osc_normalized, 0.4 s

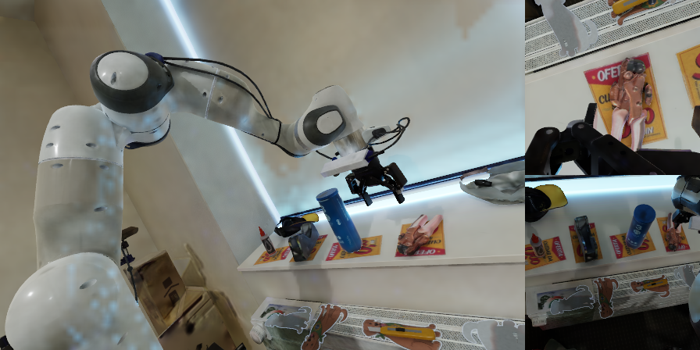R 615 -188 155, 4 -2 -100, 19 98 -1, 88. Camera 44 -459 400, 64 77 -4, 67 -59 -45

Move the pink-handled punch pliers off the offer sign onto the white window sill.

[0.267, -0.064, -0.394, 0.014, 0.039, -0.063, -1.00]
